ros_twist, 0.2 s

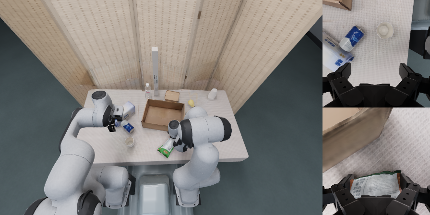R 336 -189 11, 7 -13 -99, -66 -75 5, 80. L 330 251 310, 0 2 -100, -100 -1 0, 85. Camera -103 -47 1197, 54 -2 -84, -1 -100 1

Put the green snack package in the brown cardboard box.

right_twist: {linear: {x: 0.001, y: -0.002, z: 0.071}, angular: {x: 0.00, y: 0.00, z: 0.00}}
right_gripper: {position: 0.079}
left_twist: {linear: {x: 0.000, y: 0.000, z: 0.000}, angular: {x: 0.00, y: 0.00, z: 0.00}}
left_gripper: {position: 0.085}
